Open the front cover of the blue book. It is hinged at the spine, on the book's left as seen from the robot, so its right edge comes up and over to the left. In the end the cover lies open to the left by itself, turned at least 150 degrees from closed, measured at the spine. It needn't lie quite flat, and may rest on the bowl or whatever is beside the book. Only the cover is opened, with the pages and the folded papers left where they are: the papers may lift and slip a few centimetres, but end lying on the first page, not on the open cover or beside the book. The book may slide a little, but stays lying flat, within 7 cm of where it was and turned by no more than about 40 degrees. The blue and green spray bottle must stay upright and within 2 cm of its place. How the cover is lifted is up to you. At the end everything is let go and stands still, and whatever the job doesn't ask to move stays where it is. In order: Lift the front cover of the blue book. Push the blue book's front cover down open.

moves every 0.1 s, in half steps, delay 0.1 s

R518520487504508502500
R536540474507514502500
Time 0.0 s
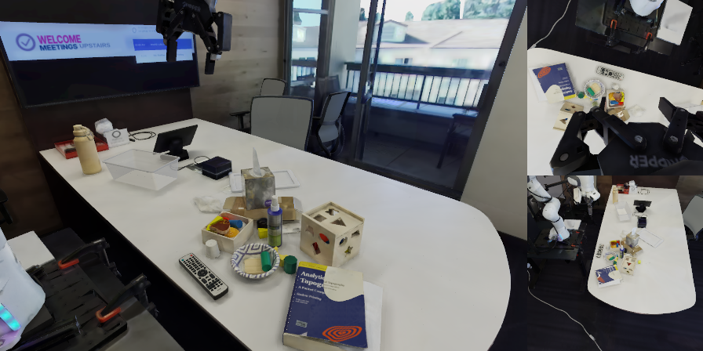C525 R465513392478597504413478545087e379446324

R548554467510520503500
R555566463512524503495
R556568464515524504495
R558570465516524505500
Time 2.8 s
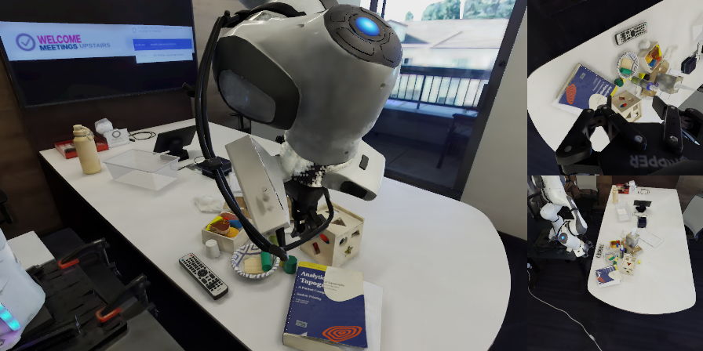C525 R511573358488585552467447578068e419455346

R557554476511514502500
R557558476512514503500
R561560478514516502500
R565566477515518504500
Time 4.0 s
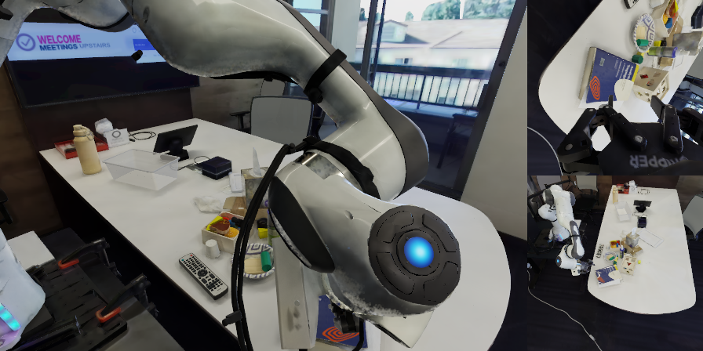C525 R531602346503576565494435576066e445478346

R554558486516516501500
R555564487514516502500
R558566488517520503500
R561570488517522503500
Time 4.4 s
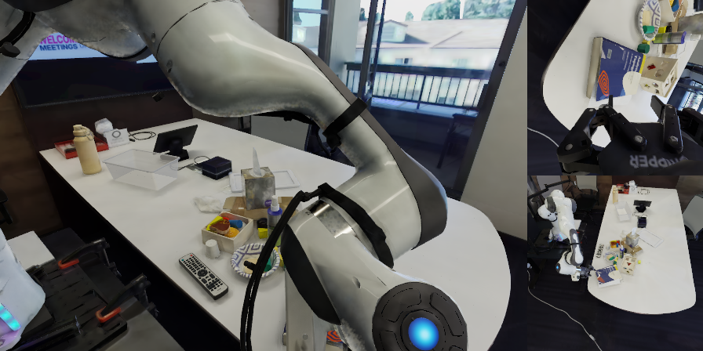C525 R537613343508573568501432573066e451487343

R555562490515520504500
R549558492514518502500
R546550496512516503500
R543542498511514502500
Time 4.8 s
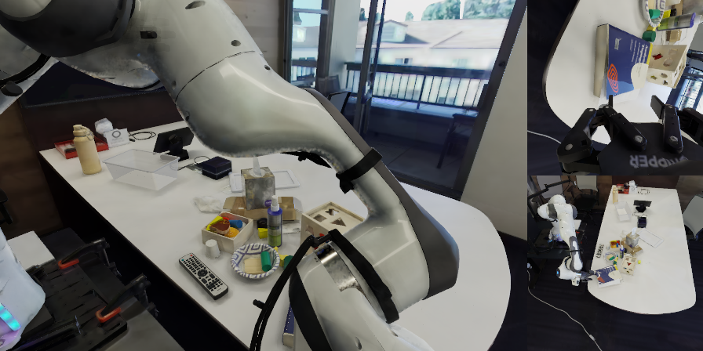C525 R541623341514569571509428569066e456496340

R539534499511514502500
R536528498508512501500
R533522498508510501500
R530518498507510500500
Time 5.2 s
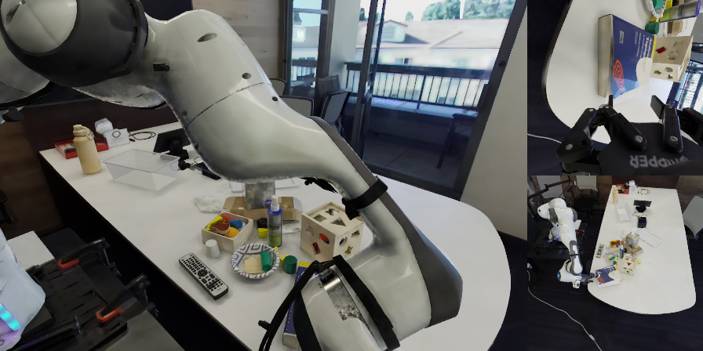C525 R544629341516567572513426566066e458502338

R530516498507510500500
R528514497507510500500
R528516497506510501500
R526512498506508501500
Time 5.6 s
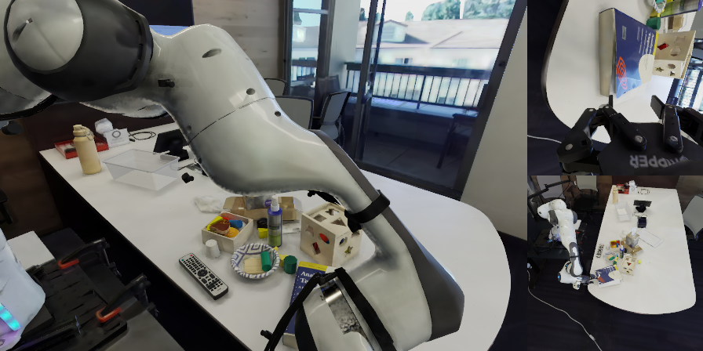C525 R545632341518566573515425564066e459505337

R523508498504508499500
R523502498504506499500
R520498497504506499500
R520496497504506499500
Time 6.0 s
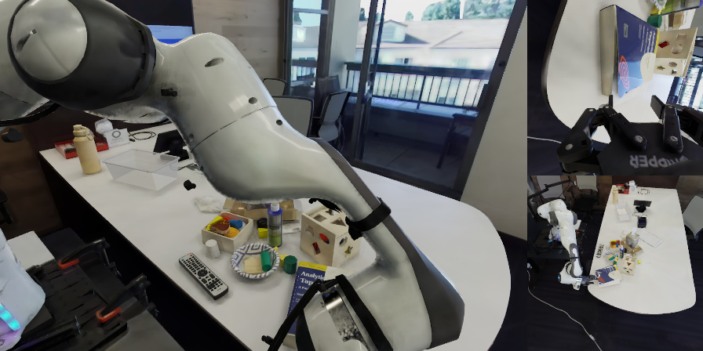C525 R546633341519565573516424563066e459507336

R519496499
R516498498
R512502499
R504502499
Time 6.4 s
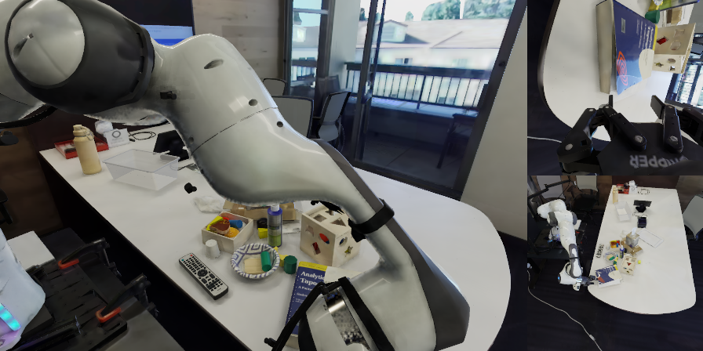C525 R548633340521564574517423562066e459507335

hold
hold
hold
hold
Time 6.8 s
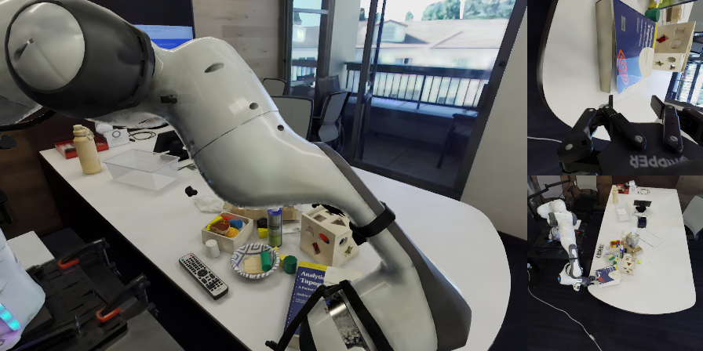C525 R549633340521564574518423561066e460508335

hold
R509512513
R520524525
R529532533
R530538535
R526538533
R524534530
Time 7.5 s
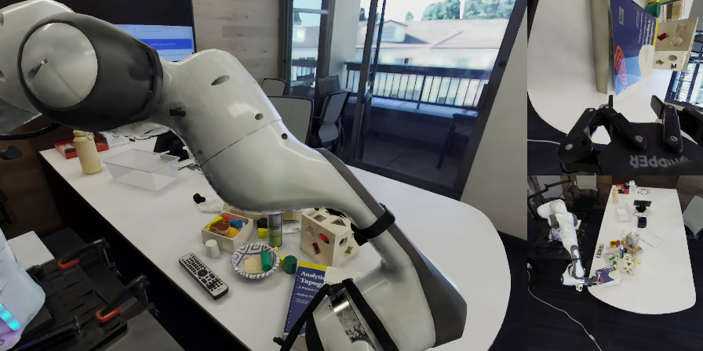C525 R552636345521563575518422560066e460512336

R519528526
R515522524
R512516516
R508514514
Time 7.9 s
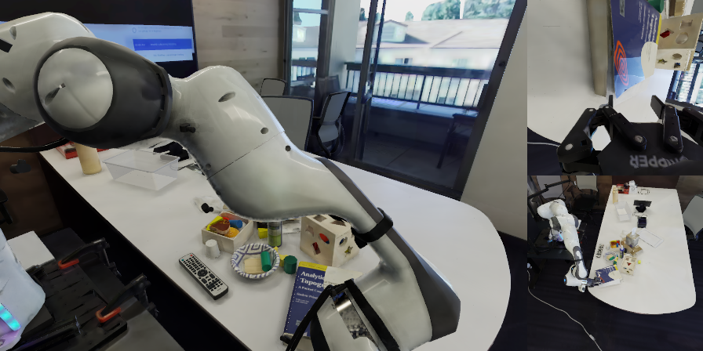C525 R554639349521563575518422560066e461516336

R508514514
R507514512
R506514515
R505516516
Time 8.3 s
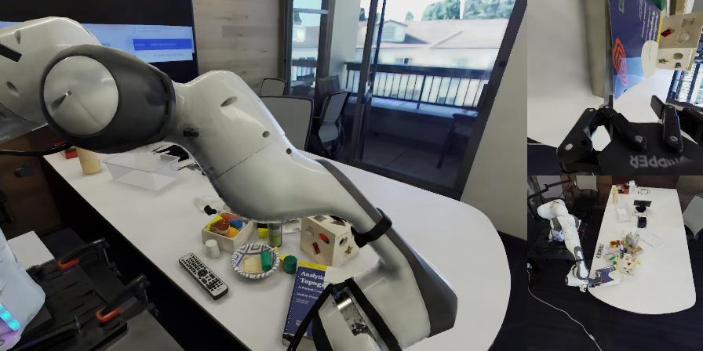C525 R555641351521563575518422560066e461517337

R505514514
R503512510
R502508506
R501508502
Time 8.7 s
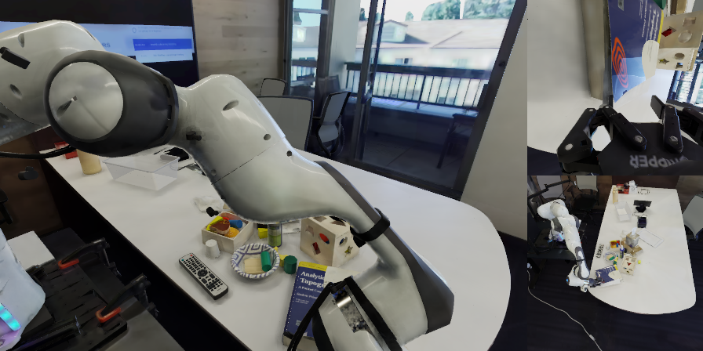C525 R556642353521563575518422560066e461518338

R501506502
R501506502
R501506502
R498506501
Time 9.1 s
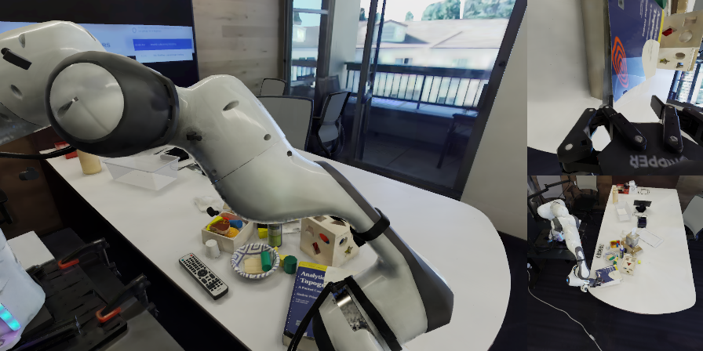C525 R556642353521563575518422561066e461518338

R498506501
R497504500
R497504500
R497504500
R497504500
R496504498
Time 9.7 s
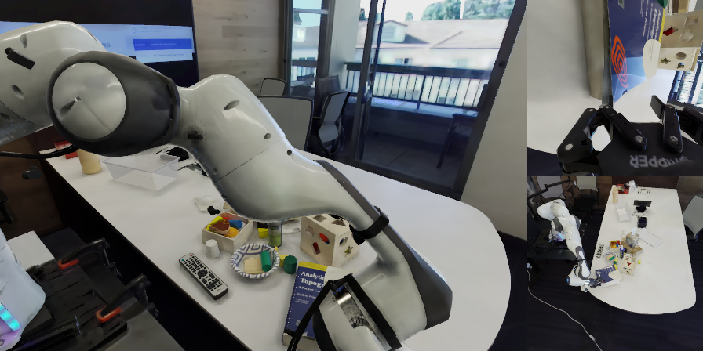C525 R556642353521564574518423561066e461519338

R496504498
R496504498
R496504498
R495494506
R492484513
R481466521499496498500
R472448530496496495500
R454422536491486487500
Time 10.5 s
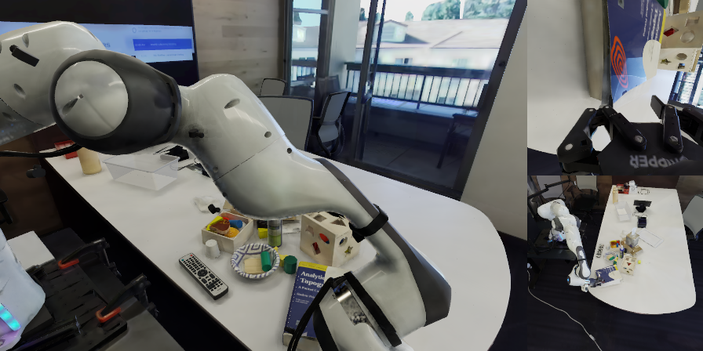C525 R556642354521564574517423562066e461517340

R442400535485478476500
R428382533477470472500
R411372530472466471500
R394376531468464474500
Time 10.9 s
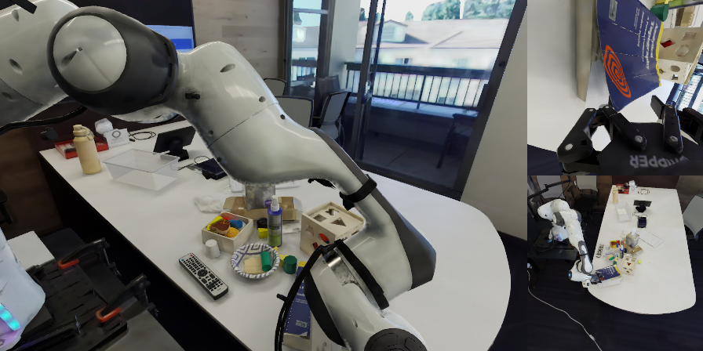C525 R552634358520569570504428570066e458507346

R380382533465462476500
R397410525474470484500
R391418527475470486500
R387426525472466486500
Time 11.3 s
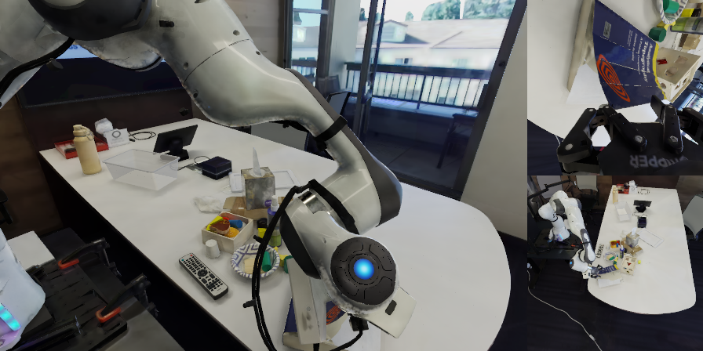C525 R543622362519578560486441580066e450489355

R377430525468462486500
R372430531465458486500
R394440528476466490500
R390448526474466494500
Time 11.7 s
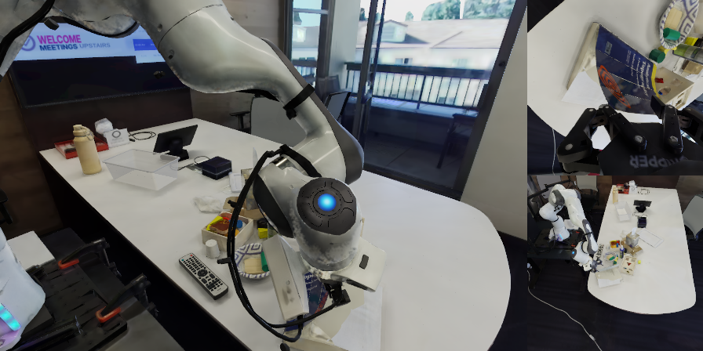C525 R532616366516586549471457586066e442478360

R384456518469464495500
R375470509463462500500
R371478510459462505500
R369492507457468512500
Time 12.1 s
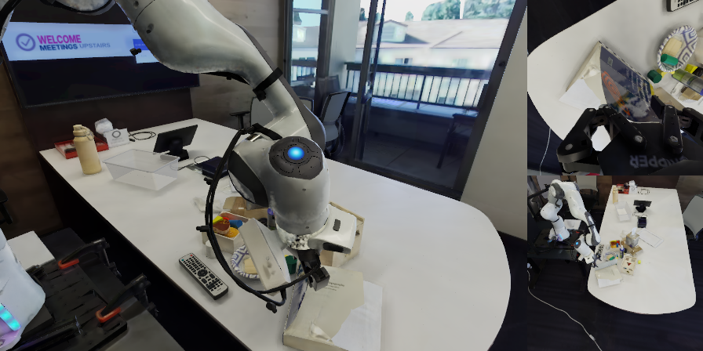C525 R520613368512593535458473587066e433471365

R370502505456474515500
R400500501468482511500
R404506504470486507500
R401510503468488504500
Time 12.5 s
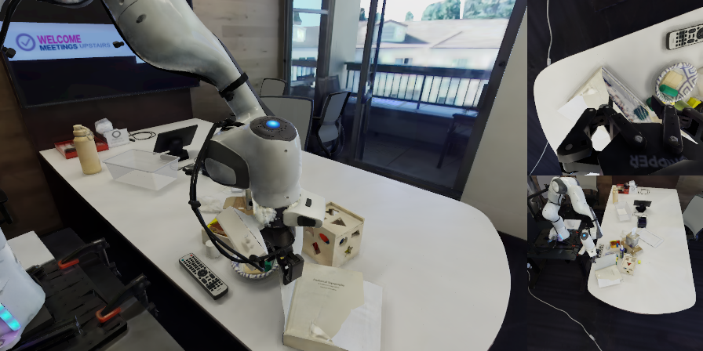C525 R507616369504599515450489586066e425468372

R407510501472490503500
R400518509469490498500
R398526513465490493500
R410528509468492494500
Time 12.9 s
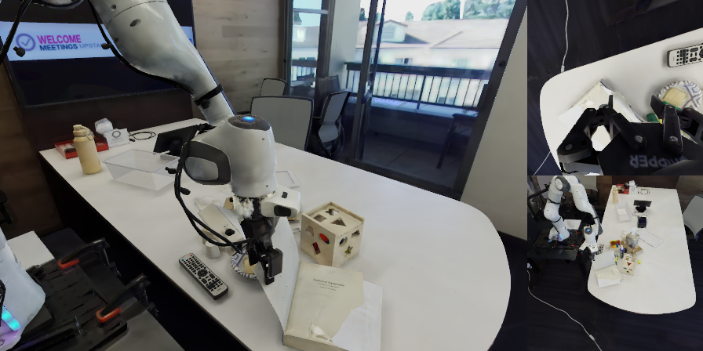C525 R497618370505600499448503585066e418468379

R411542508462490493500
R418554503460490492500
R432548495465490493500
R444554491466490495500
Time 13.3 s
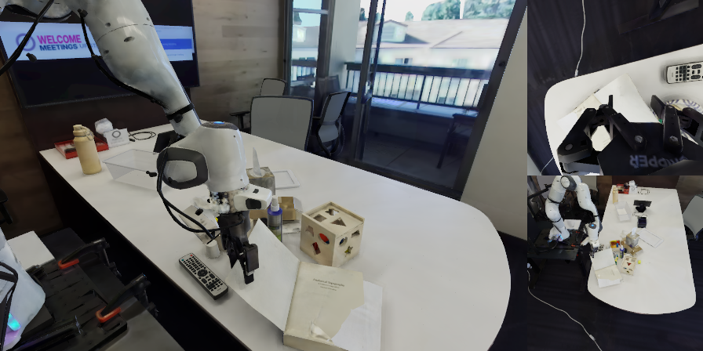C525 R486624374510598483446520582066e409472390

R453552487470492497500
R462548485473492497500
R469544488479494498500
R476538490483494500500
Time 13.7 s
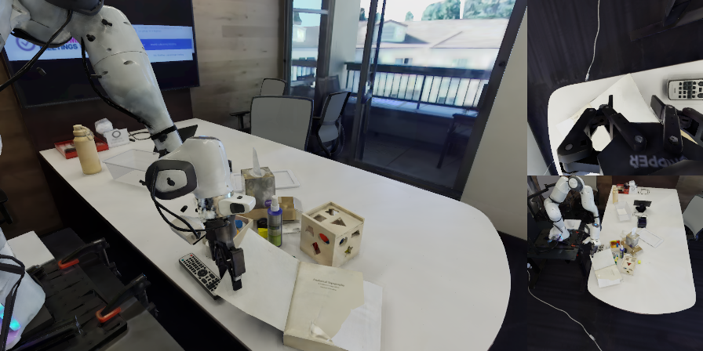C525 R479631374514594470446533577066e402481402

R478534494487494502500
R479530495490494503500
R478526496494494505500
R474526499494496505500
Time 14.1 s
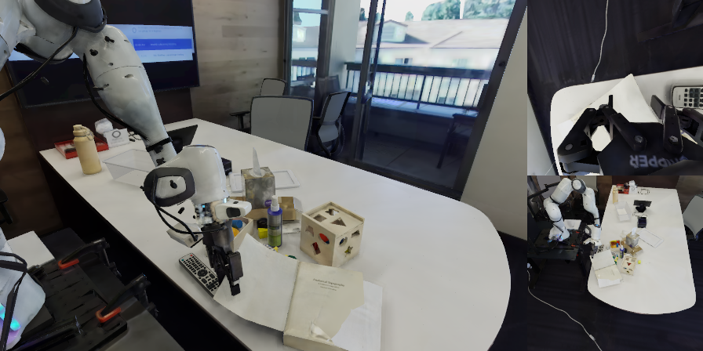C525 R479635373517592464445539574066e398488407

R473526500494496505500
R473526500494496505500
R473522500495496506500
R474518499496496508500
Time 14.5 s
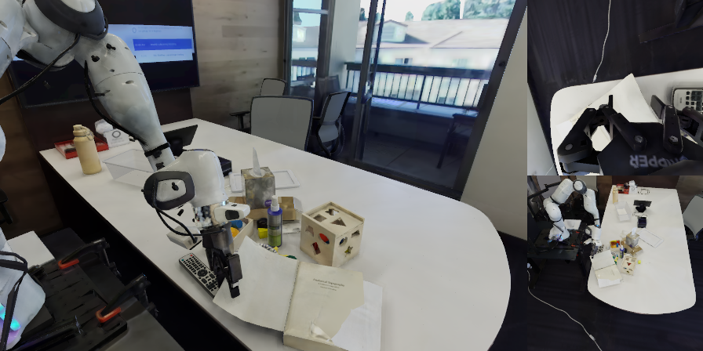C525 R478638374518591462446542573066e397491409

R476514498499496508500
R476510498499498508500
R474510499499498508500
R474508499499498508500
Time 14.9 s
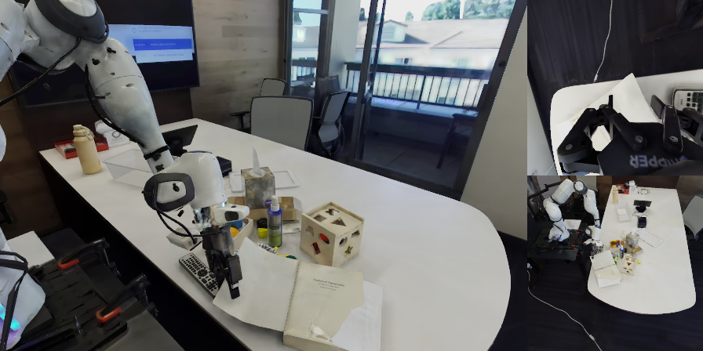C525 R478638374519590461445543572066e396493410

R476508498500498507500
R479506495500500507500
R485502493
R490498497
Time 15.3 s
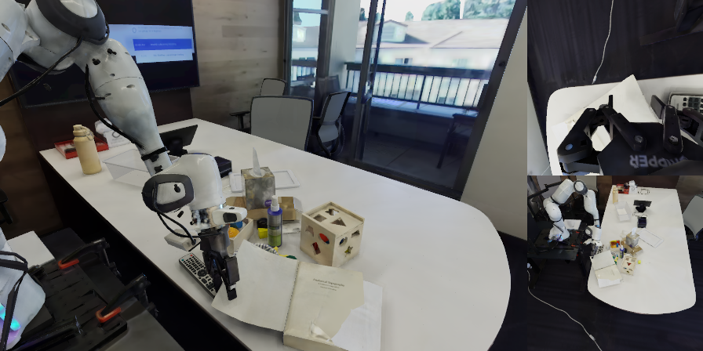C525 R476640374518590460443542570066e396493410

R493496500
R495494504
R494494505
R495496504
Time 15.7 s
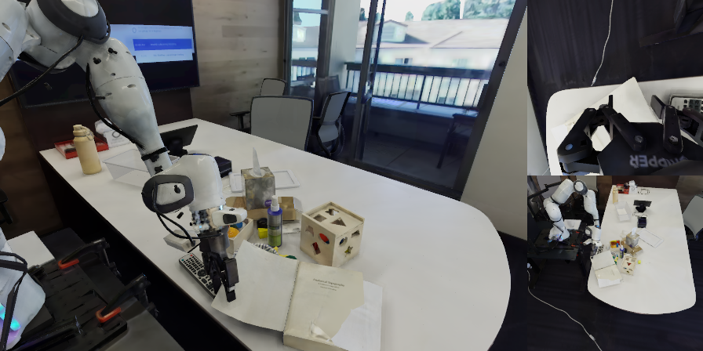C525 R476640373517590460443542571066e397492409

R497498502
hold
hold
hold
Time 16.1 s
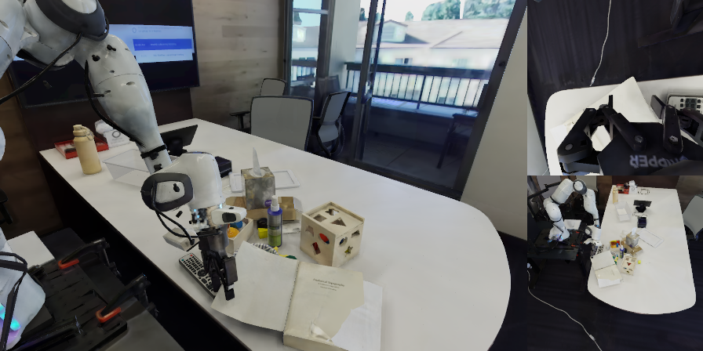C525 R475639374516591461443541572066e397491409

hold
R493504500500498500521
R482506503500498500521
R479492505500500500518
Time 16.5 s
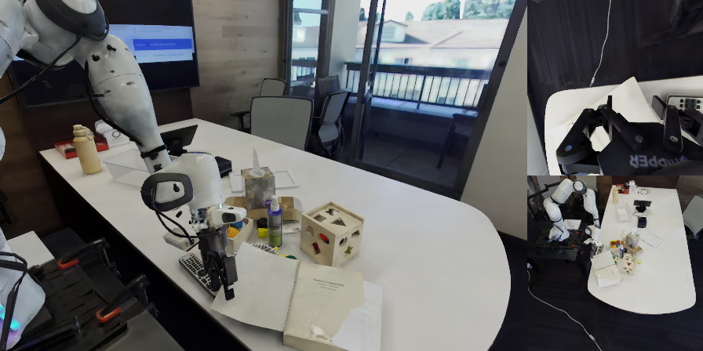C525 R474640373516591461443540572074e397491409

R482478506500500497509
R499442513
R513410518
R529376526
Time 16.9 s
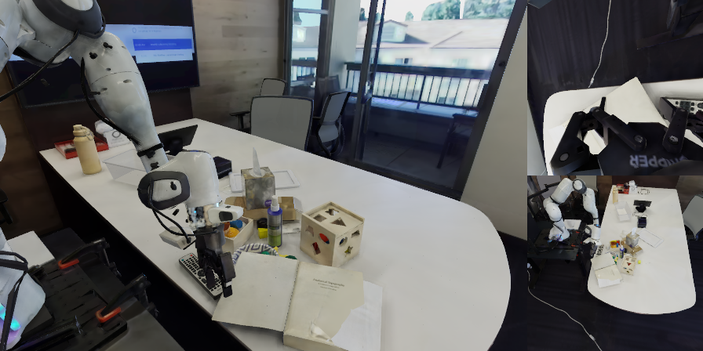C525 R473637374516591461442540571087e395489408

R538358535
R524394530
R508436521
R497474510
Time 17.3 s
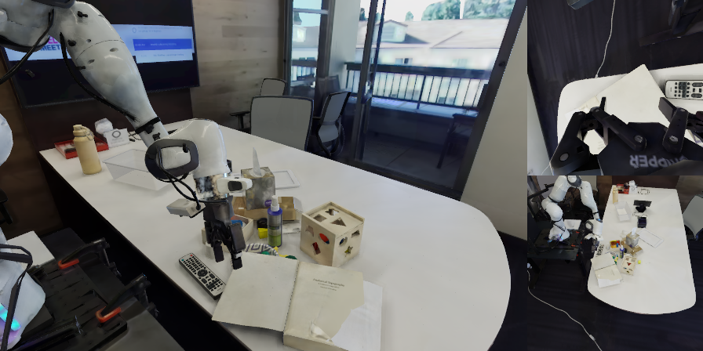C525 R479620378516591462442540571087e387480404

R496490501
R500492500
R504492505
R506494505
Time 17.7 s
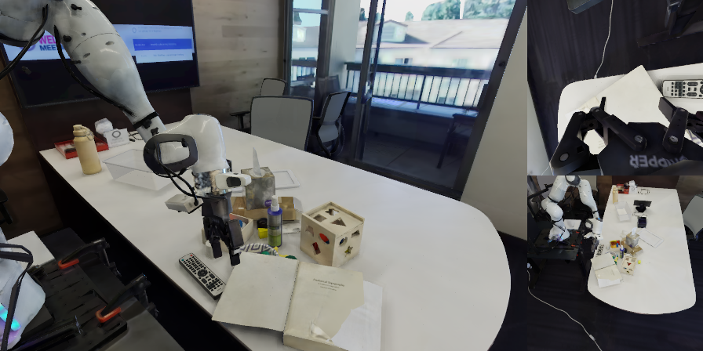C525 R478619378515591462443540572087e386478403

R507496502
R506498498
R506500495
R505502496
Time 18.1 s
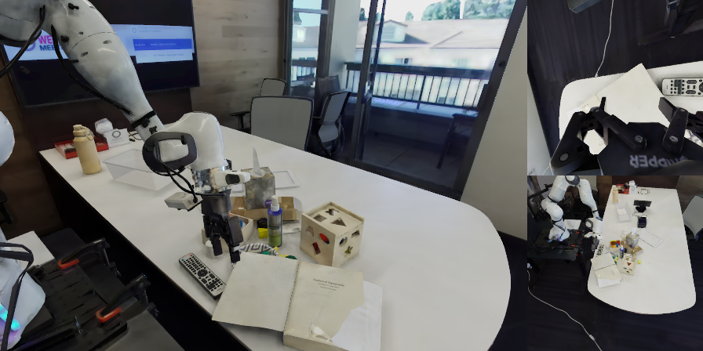C525 R478618379516591462443540572087e384478403

R503502498
hold
hold
R501502504
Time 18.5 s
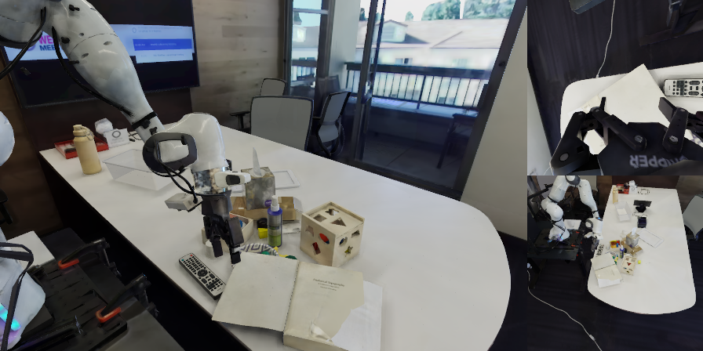C525 R478618378517591461444541572087e384479403

R501502504
R502500506
R501502504
hold
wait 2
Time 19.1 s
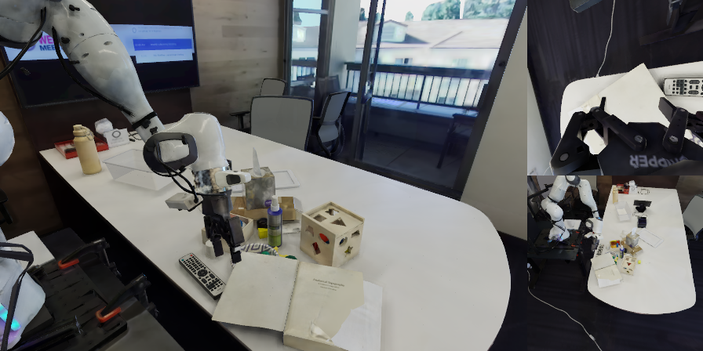C525 R479618378517591461443541571087e384479403

hold
hold
hold
hold
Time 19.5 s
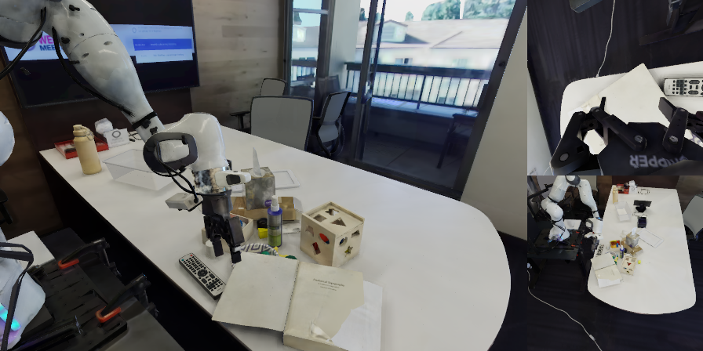C525 R478618378517591461443541571087e384479403

hold
hold
hold
hold
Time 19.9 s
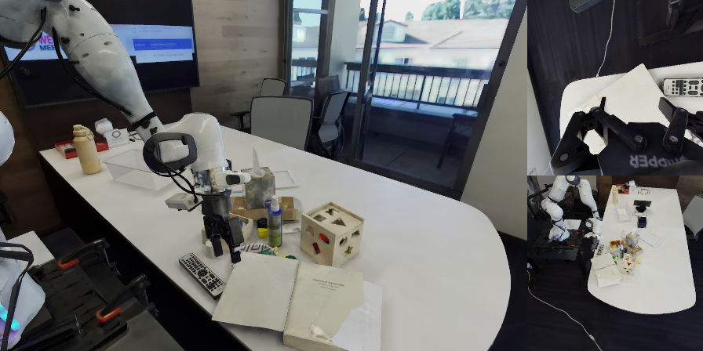C525 R478618379517591461443541571087e384479403

hold
hold
hold
hold
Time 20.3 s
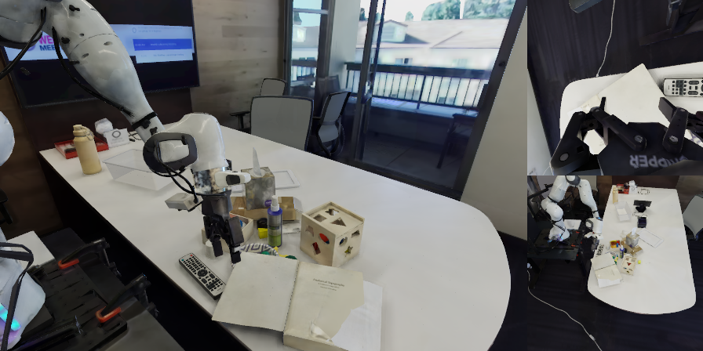C525 R478618379517591461443541571087e384479403

done
